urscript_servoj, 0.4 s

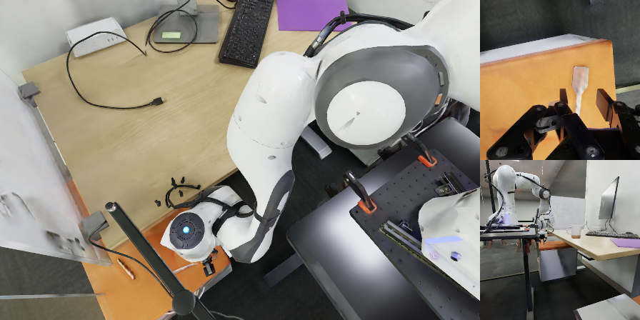R joints 29 80 23 -92 -68 156 18, 300 469 -168, 0 0 -100, -98 18 0, 41. Camera 163 445 676, 37 -26 -89, -56 -83 1
servoj([0.5012, 1.3944, 0.4019, -1.6028, -1.1842, 2.7215, 0.3176])
rq_move(137)

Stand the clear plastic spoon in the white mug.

servoj([0.5160, 1.4301, 0.3844, -1.5771, -1.2001, 2.7386, 0.3433])
rq_move(138)
